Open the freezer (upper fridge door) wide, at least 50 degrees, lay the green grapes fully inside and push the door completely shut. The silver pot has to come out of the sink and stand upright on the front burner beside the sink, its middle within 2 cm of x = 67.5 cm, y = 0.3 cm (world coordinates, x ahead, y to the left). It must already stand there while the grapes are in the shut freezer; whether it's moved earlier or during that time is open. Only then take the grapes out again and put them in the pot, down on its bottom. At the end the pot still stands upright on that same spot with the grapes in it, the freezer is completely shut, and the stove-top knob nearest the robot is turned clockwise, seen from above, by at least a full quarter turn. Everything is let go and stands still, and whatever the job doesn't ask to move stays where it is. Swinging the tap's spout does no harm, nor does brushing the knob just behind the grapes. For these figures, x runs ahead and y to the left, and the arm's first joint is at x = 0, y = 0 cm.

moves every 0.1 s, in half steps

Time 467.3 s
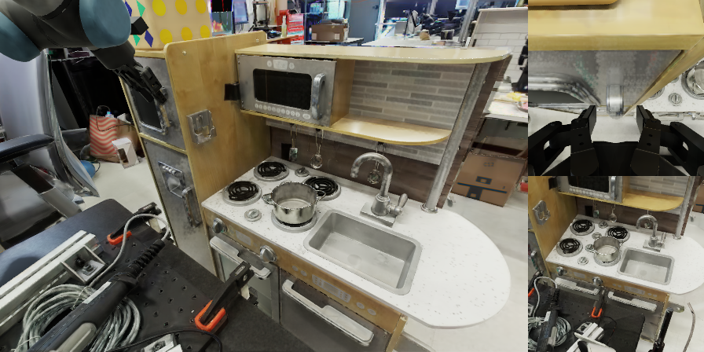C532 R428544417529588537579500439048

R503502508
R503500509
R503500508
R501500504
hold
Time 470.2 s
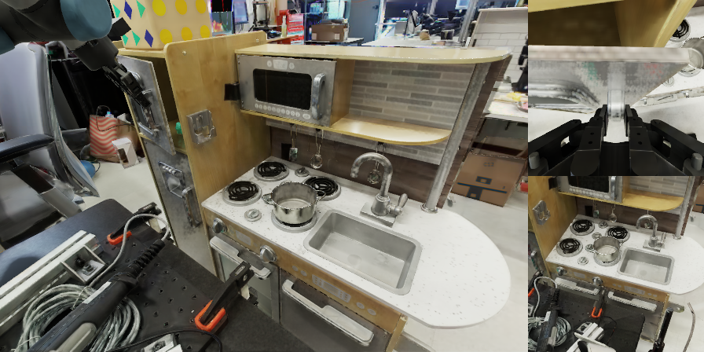C532 R421544411535589528567498426018

R481498488508516504490
R482498489508514506490
R483498489505514502490
R484498491495508498490
R486498490489506491490
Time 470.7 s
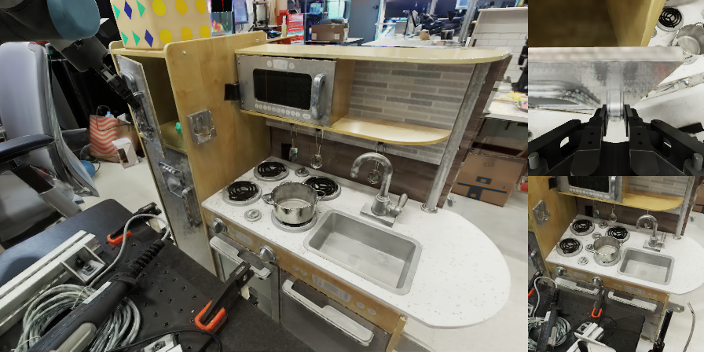C532 R417544409536589528560501420019

R489498493489506493490
R492500494499508498490
R493500498508510506490
R492500496509508507490
R492500496506508504490
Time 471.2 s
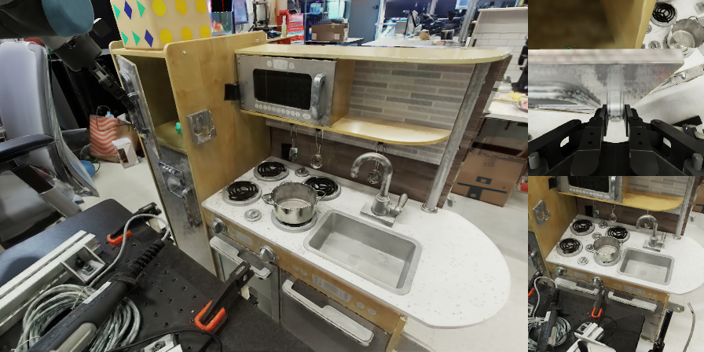C532 R414544408537590525555501416019

R492500496497502499490
R494500496491500493490
R494500496485500494490
R495502498493504498490
R496502499504508505490
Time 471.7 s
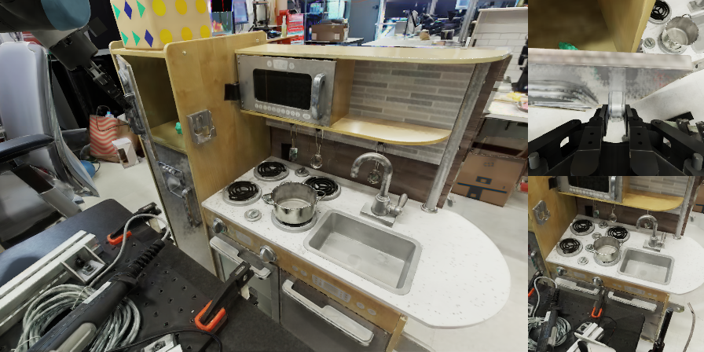C532 R413544407539590520554495416019

R496502499513510506490
R495502498508508506490
R496500495503504501490
R496502495495500498490
R497500497494500496490
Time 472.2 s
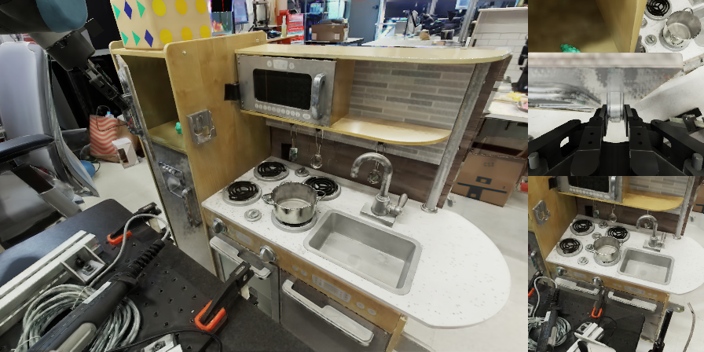C532 R412543406538590522550500414019

R496502501492500496490
R496502499496504501490
R496502499503506503490
R495500498506508504490
R497500497505504502490
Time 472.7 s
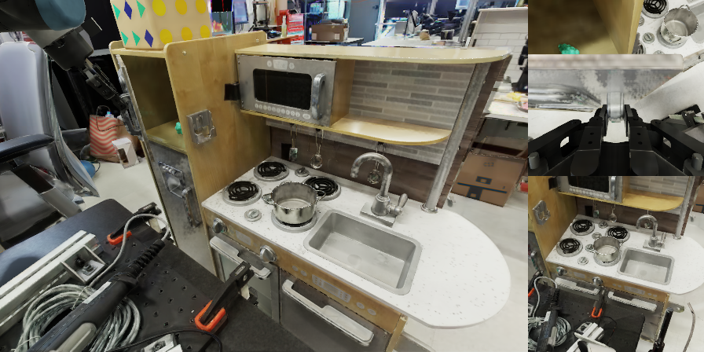C532 R411543406537590521547500412019

hold
hold
hold
hold
R502500499499500498515
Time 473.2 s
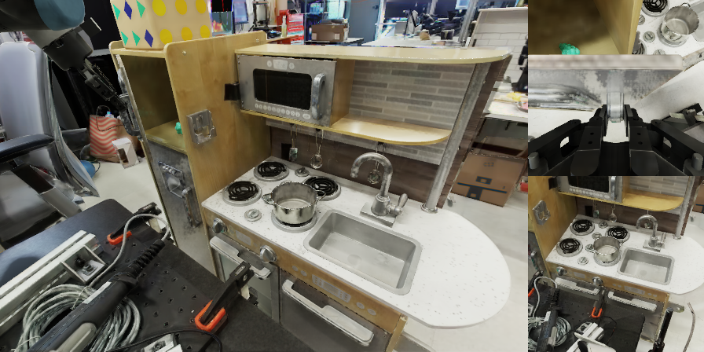C532 R410543406537591521547501412019

R502500499499500498515
R504500499499500498515
R503500501500502500508
hold
hold
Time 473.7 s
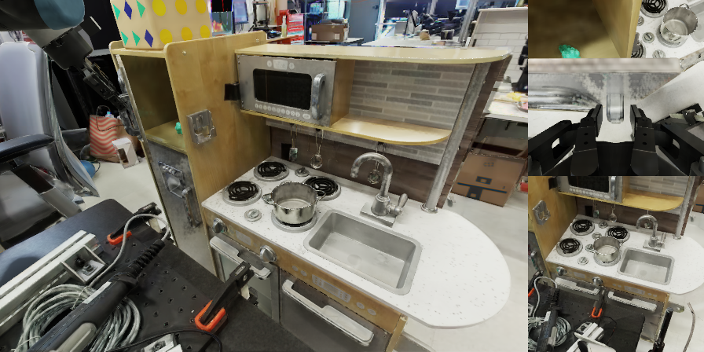C532 R410543406537590521547501412034

hold
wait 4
R497464497
R494426496
R494420496500498500500
R497442499
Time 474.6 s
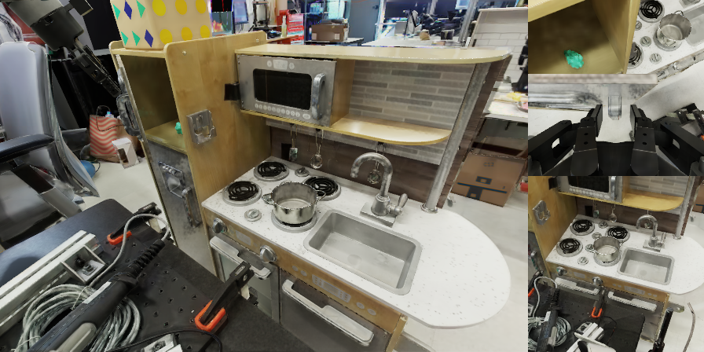C532 R410533405537590520547500412034

R497458499499496503492
R500452500499496503492
R502426499496490506473
R506400500496486506480
R510412503496486506476
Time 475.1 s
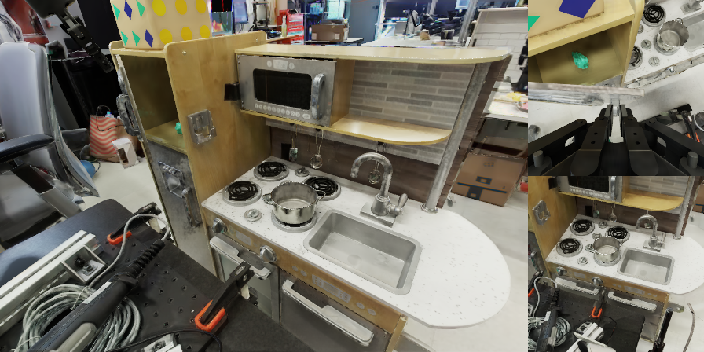C532 R410519405533592520553499415008

R513442506498488505491
R520476510498492505494
R525486512499492504500
R531494515499492503500
R531494515499492503500
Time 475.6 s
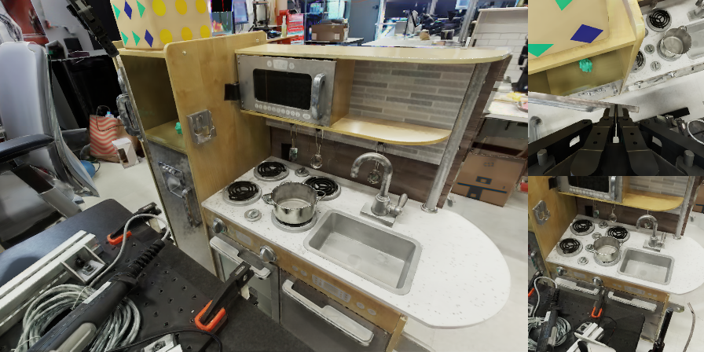C532 R415514407529593520558499419001

R521496512499494503499
R520498510499494503499
R523500511499494503499
R531498515497492503499
R531500515497492503499
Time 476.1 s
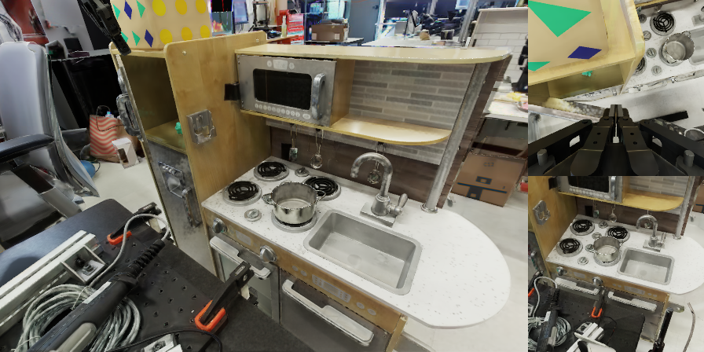C532 R421514410526594520563499422001

R529500515497492503499
R518500511
R515508507501496502499
R515518507501496502499
R513516506
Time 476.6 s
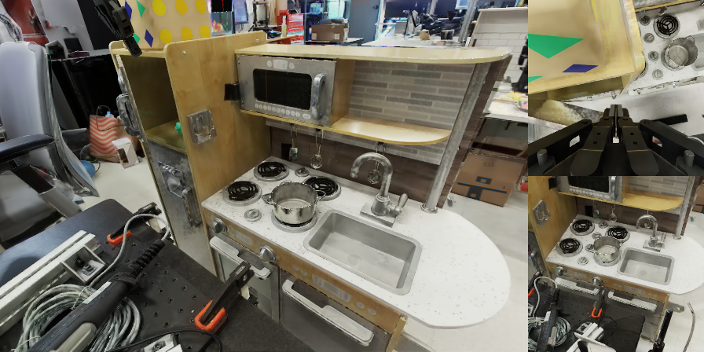C532 R426515412524595520566499425001

R505520502
R501526497
R501536497
R501536497
R499526498
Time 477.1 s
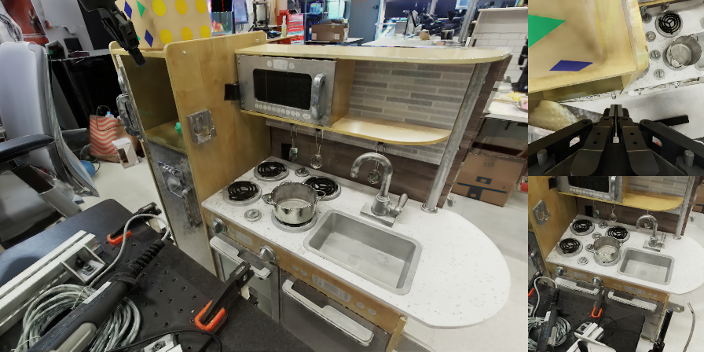C532 R426521412524595520566499425001

R491522493498498501499
R483520487
R475516483497496503499
R471506483
R469500483497496503499
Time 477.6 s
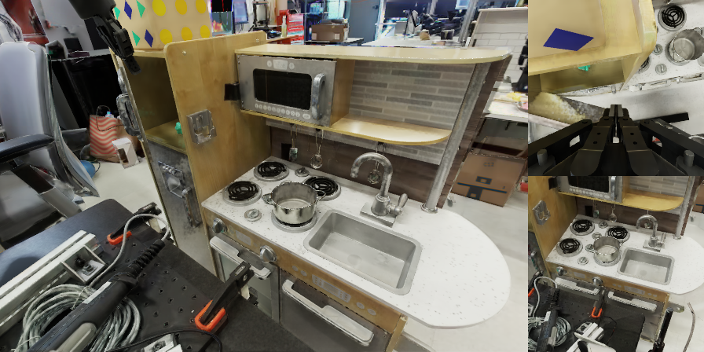C532 R423524410522596519567499426001

R466500482
R469500483497496503499
R468500481
R469500483498496505499
R467500484
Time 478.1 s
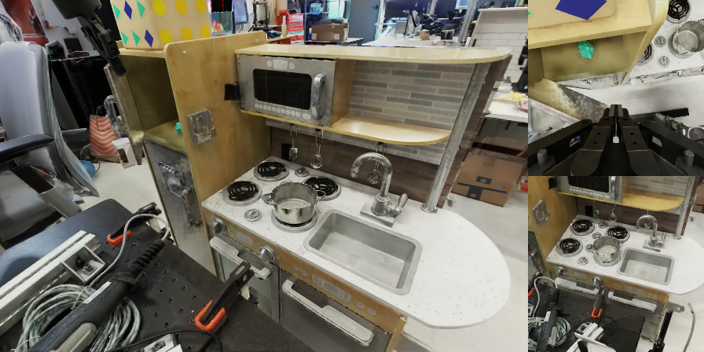C532 R416524406520596518569499428001

R468500486497496503499
R466500487497496503499
R466500487497494503499
R466500487497494503499
R466500487
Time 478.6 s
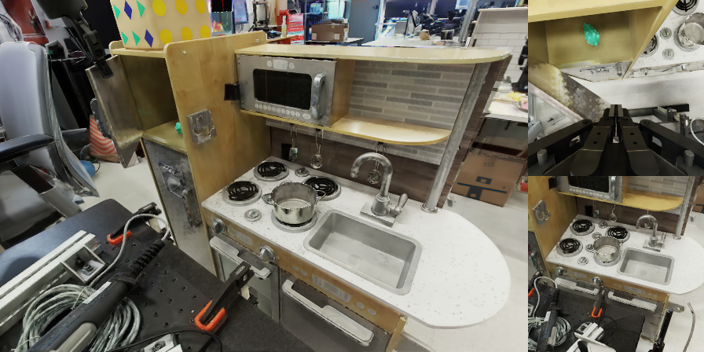C532 R409524403517597516572499430001

R466500487497496503499
R471498489
R471498491497496503499
R468498494
R464498493497496503499
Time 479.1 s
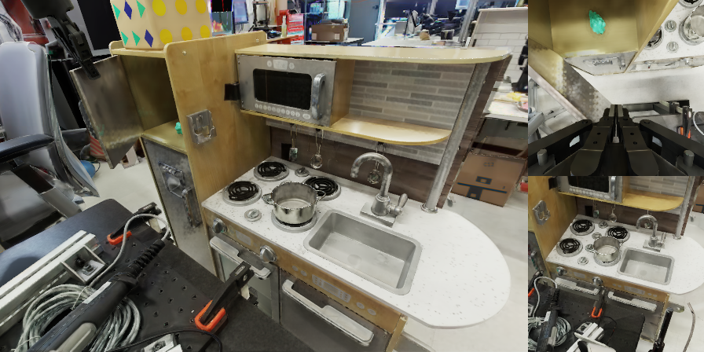C532 R403524402515598515573499432001

R465500495497496503499
R466498495498494505499
R465500495497494503499
R464498493497496503499
R471500495
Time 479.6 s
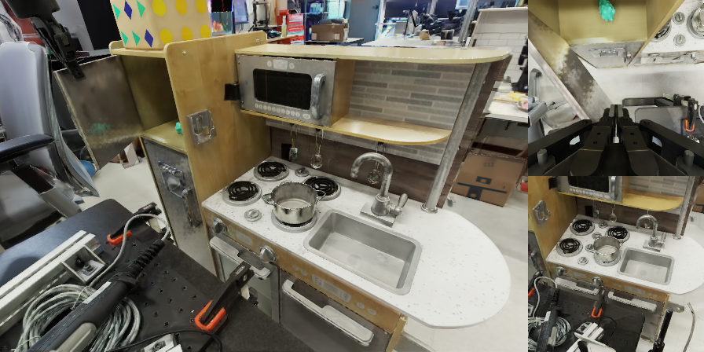C532 R395524400513598512576499435001

R484498497
R494498500
R528476495502498499530
R559454488504498499530
R583436484506498498540
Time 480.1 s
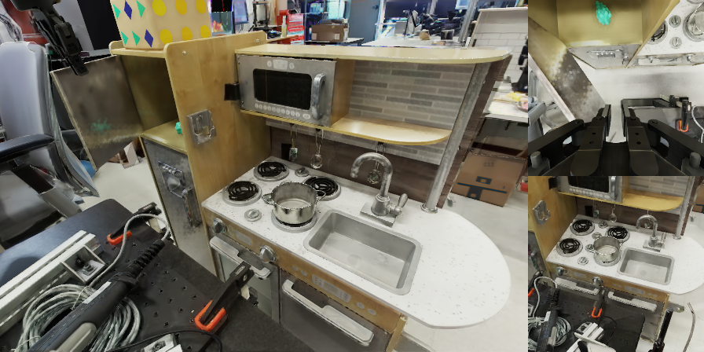C532 R400520399513598513576499435020

R585436483506500498540
R554456490504500499537
R521478495502500499525
R498496501500500500513
hold
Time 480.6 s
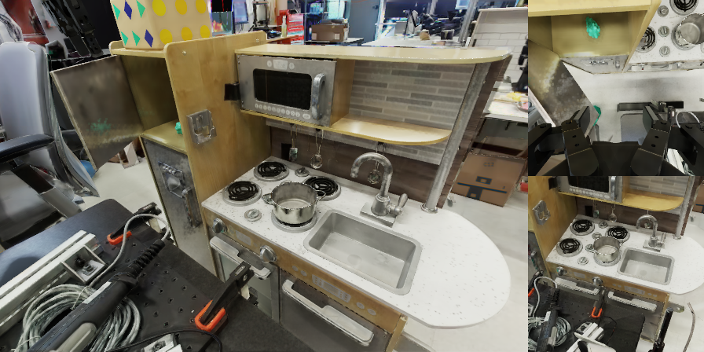C532 R409514397514598515576499435063

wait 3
R499500504
R503512516504496499500
R507530532508494497500
R512548547511490496500
R513564557512488498500
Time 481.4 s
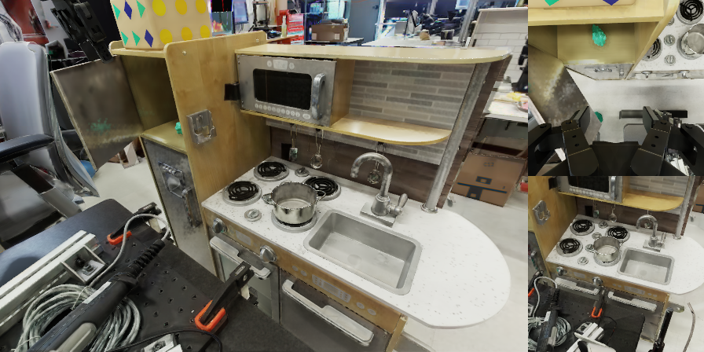C532 R410518403515597521579501438063

R516578564514484497500
R519588567515484495500
R520596565518482492500
R519598561518482492500
R516600554518480492500
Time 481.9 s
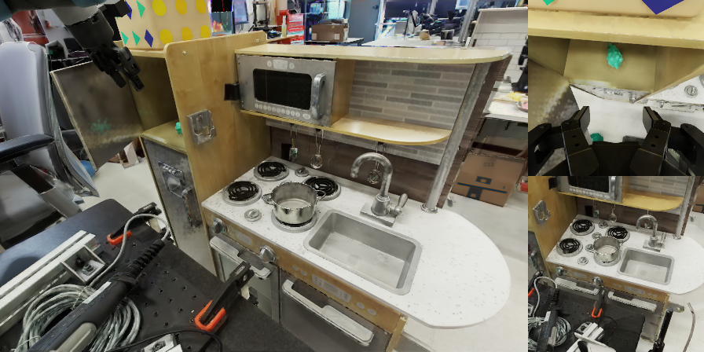C532 R414535417516592535586505449063

R516596545518480490500
R514594533518482490500
R511586526517482488500
R508578516517484488500
R505568509515484488500
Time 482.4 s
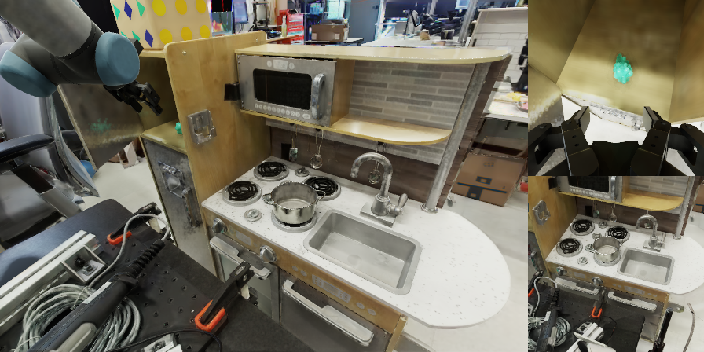C532 R417555426518584552593503464063

R505558502514488491500
R504548499510490492500
R501538497506492494500
R501526496503494497500
R501514496
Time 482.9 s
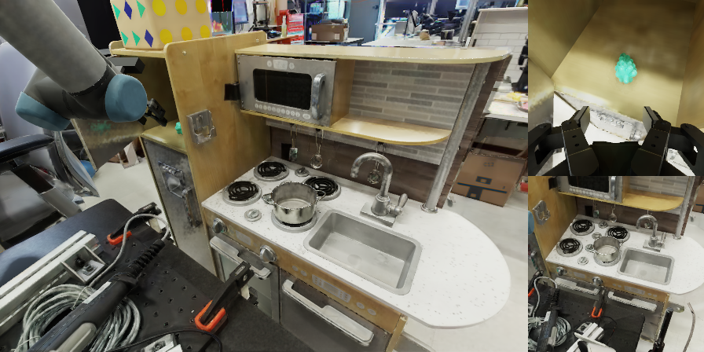C532 R417563427518579559596500470063

R501508496
R499506496
R499506496
R501506496
R499504498
R499504498
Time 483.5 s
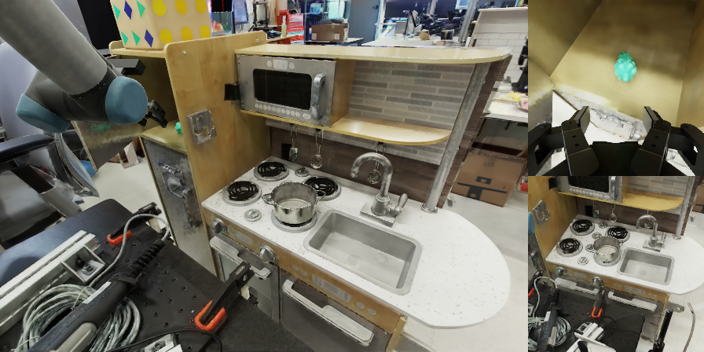C532 R417563426518579559596500471063

hold
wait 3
R506502511
R512504521
R516506528
R516508528
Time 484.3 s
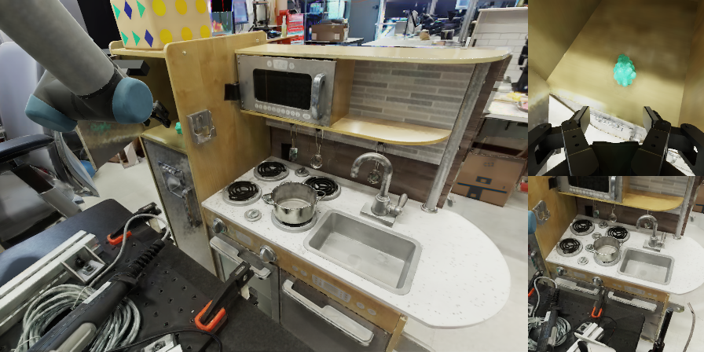C532 R419565430518579559596500470063

R517508530500498500500
R517506530
R514504529
R514504529
R515506531
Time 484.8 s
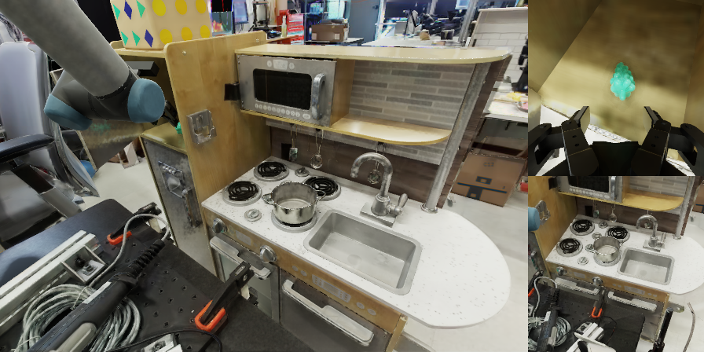C532 R422566436517579559596500471063

R517506530500498500500
R517506530
R517506530
R517506530
R514508529500498500500
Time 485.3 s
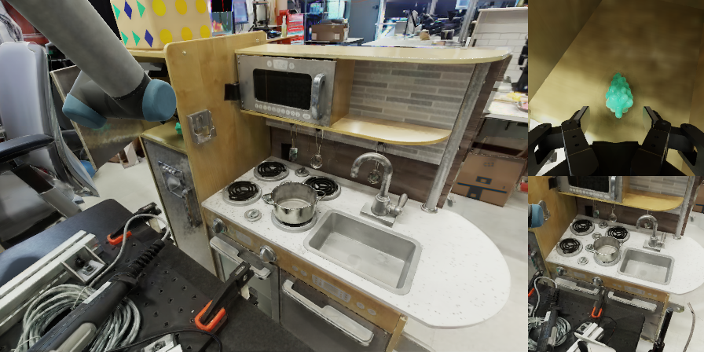C532 R426568441517579559596500472063

R514508527
R511514526
R510518524
R507516519
R506516517
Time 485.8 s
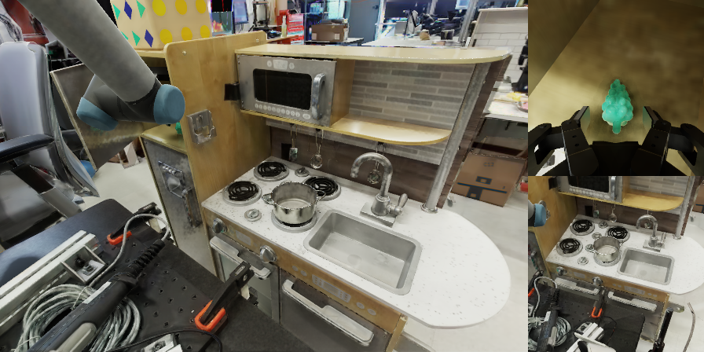C532 R428572447516579559596500473063

R507518519
R507522521
R507516519
R505512515
R503504509
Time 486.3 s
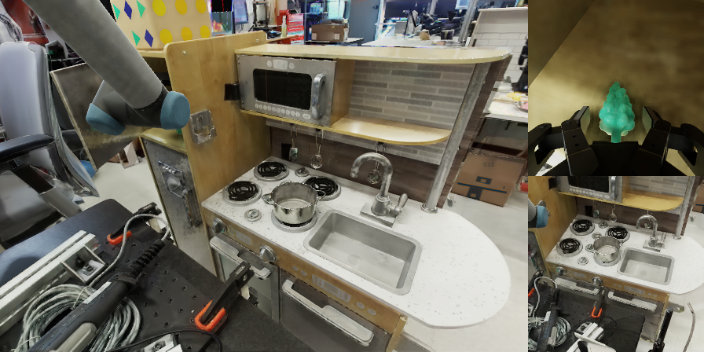C532 R429576450516579559596500473063

R502500506
R501498504502500499460
R501498504502500499460
R501496502502500499460
R500498500500500500460
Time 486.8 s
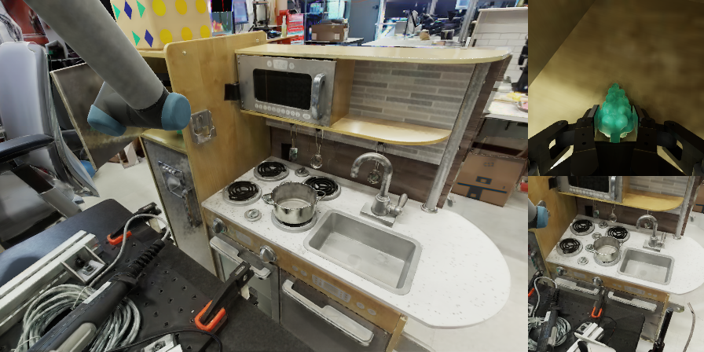C532 R429576450516579559596500473039

R500498500500500500461
R501498502500500500461
R500498500500500500461
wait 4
R496486489
R492474477
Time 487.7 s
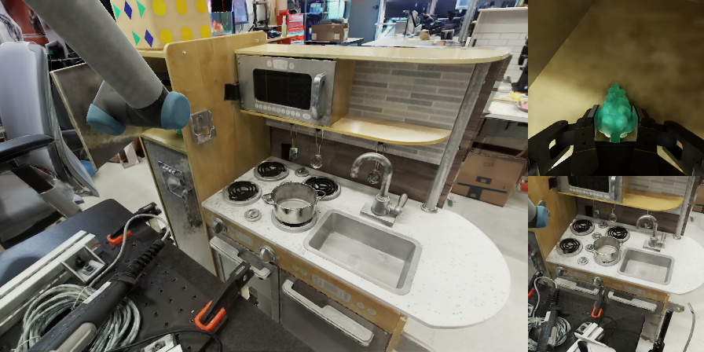C532 R429575449516579559596500473039

R489472470
R489482470
R488492470
R485496469
R485496469
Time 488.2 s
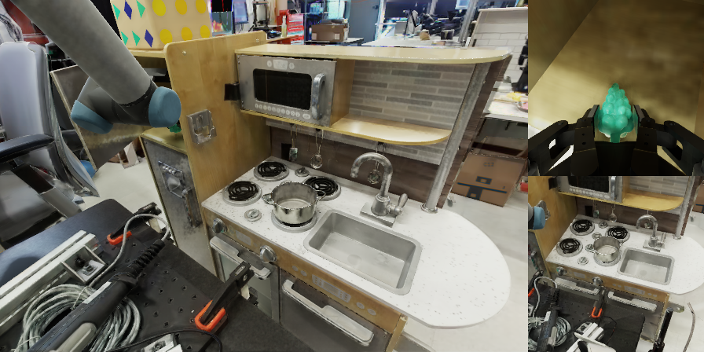C532 R426572443516579559596500473039

R485496469
R485496469
R485496469
R490498478
R491496480
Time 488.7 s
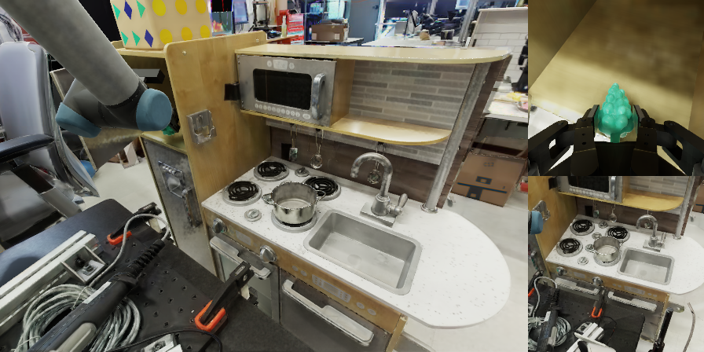C532 R423571436516579559596500473039

R490494476
R485490469
R487490469500502500490
R491494480
R491492480500504500490
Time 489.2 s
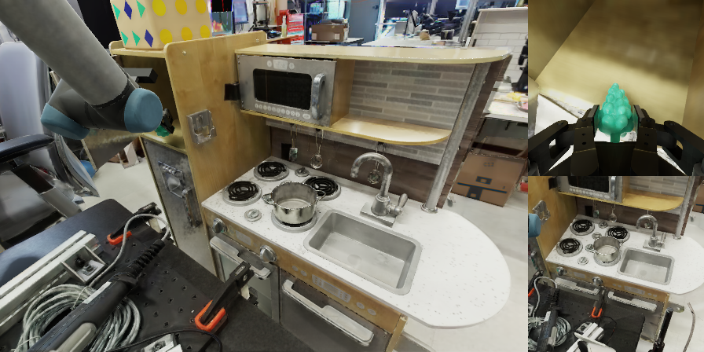C532 R421570431517579559596500472039

R490488478498504501490
R488484470498506501490
R489484474
R491490480
R482470455498510501490
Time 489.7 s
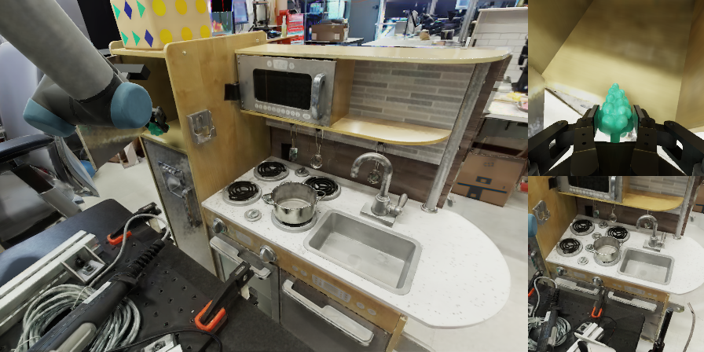C532 R419566426518580557595500469039

R473450427494518502490
R476454438496516501490
R488480472497506499490
hold
R499504498
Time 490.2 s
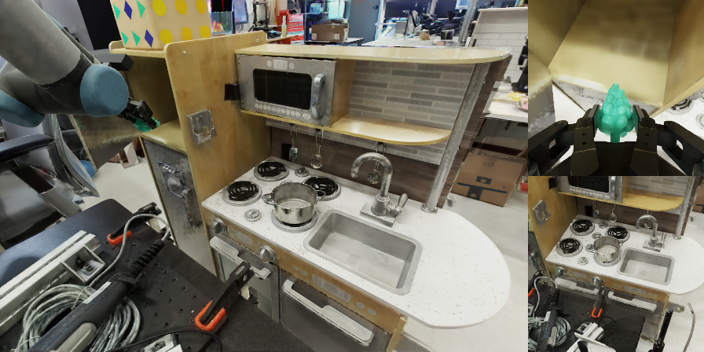C532 R416560417522581554593500462039

hold
hold
R522506484496500501490
R574518445490500501490
R630530393482500504490
R652536358481500507490
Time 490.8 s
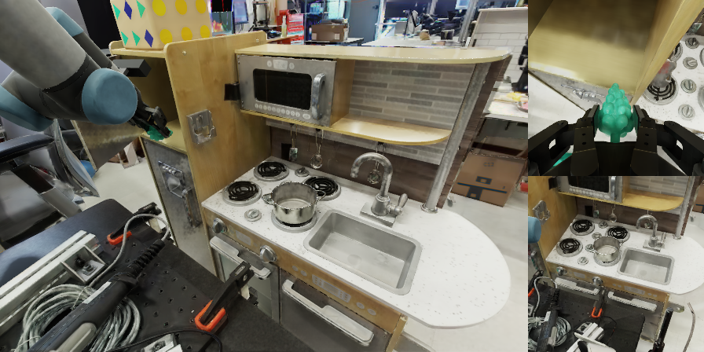C532 R431564405521585548593498462039

R631532359484500510490
R585522396490500508490
R537510449
R510502486
hold
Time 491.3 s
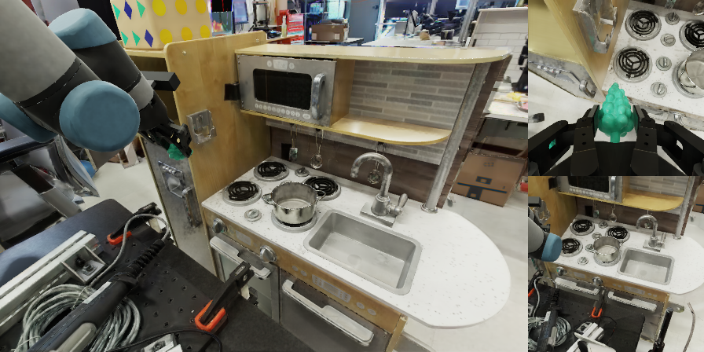C532 R445567389518589543593500462039

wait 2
R517504507
R568520525494500500490
R638544545486500503490
R702568552480502505490
R741590541479502507490
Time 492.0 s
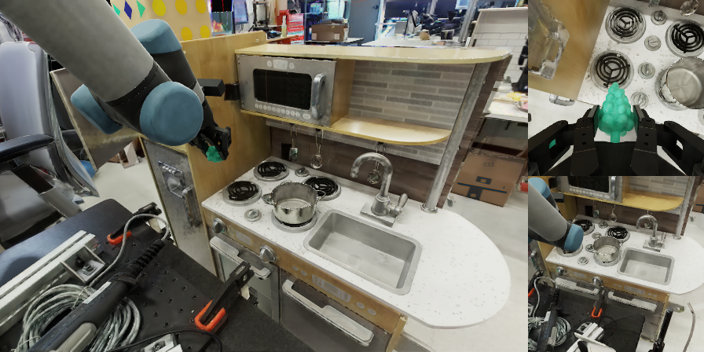C532 R471576396516592535592498462039

R753604520480500509490
R737606500481498511490
R693592484484500510490
R626564484492500507490
R557532489
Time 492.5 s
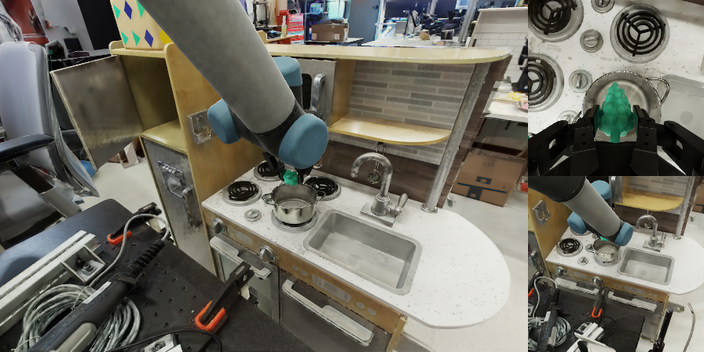C532 R514595395510597524593500462039

R514510497
hold
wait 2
R503512501
R503524501
R503534501
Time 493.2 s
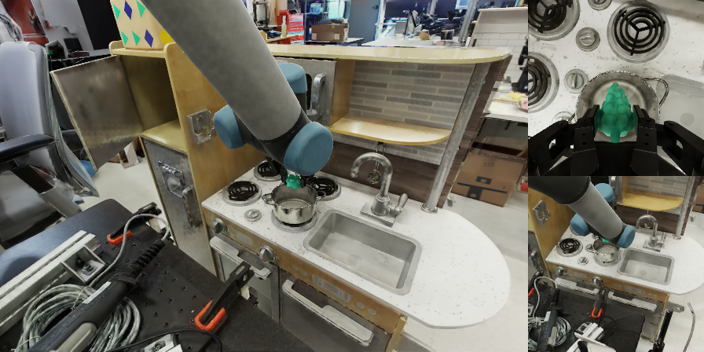C532 R515598395509597524593501462039

R502522499
R502520499
R504522499
R502532499
R503532501
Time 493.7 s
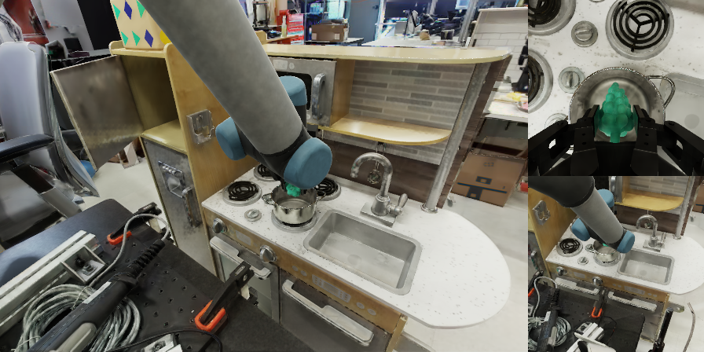C532 R515604395509597524593501462039

R503534501
R503534501
R500522500
R500522500
R501524502
